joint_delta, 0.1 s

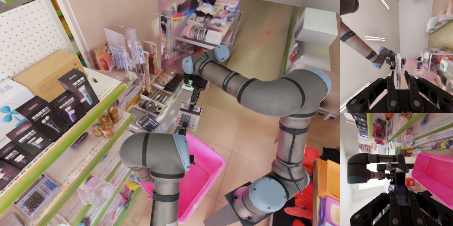R joints -87 -117 -78 -125 132 -62, 482 -230 495, -60 64 -48, 34 -34 -88, 26. L joints -119 -147 -118 107 75 83, 421 -166 457, 66 -66 37, 25 -26 -93, 36. Camera 16 107 1186, 56 -26 -79, -42 -91 0

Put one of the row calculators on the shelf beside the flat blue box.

R500500500500500500474 L499507499489500504498
